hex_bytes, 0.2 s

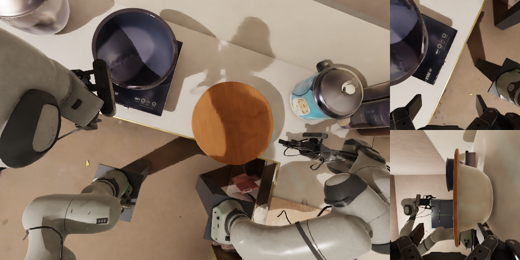R 538 799 -5, -94 -5 32, -5 100 1, 88. L -230 550 101, 0 100 0, 16 0 -99, 88. Camera 932, 12 99 6, 99 -12 0

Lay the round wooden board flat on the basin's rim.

801804805800800800000800800800800800800001
